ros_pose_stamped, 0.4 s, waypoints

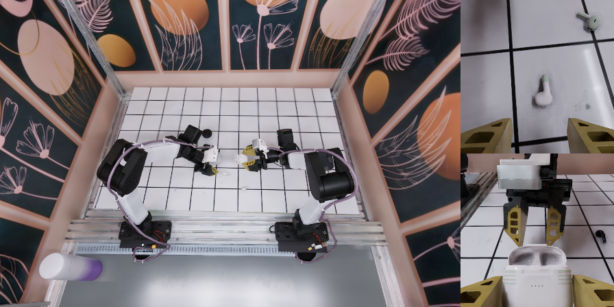R 265 -87 110, 0 98 -21, 100 0 -1, 45. L 257 31 47, -10 -70 -70, -99 14 0, 34. Camera -186 -53 947, 49 2 -87, 1 -100 -2
right_pose: {position: {x: 0.2652, y: -0.0873, z: 0.1103}, orientation: {x: -0.552, y: -0.547, z: -0.441, w: 0.449}}
right_gripper: {position: 0.0446}
left_pose: {position: {x: 0.2574, y: 0.0309, z: 0.0472}, orientation: {x: 0.606, y: -0.695, z: 0.253, w: 0.291}}
left_gripper: {position: 0.0337}

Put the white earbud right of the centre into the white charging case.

right_pose: {position: {x: 0.2652, y: -0.0873, z: 0.1103}, orientation: {x: -0.556, y: -0.546, z: -0.440, w: 0.446}}
right_gripper: {position: 0.0308}
left_pose: {position: {x: 0.2519, y: 0.0303, z: 0.0396}, orientation: {x: 0.610, y: -0.695, z: 0.243, w: 0.292}}
left_gripper: {position: 0.0350}
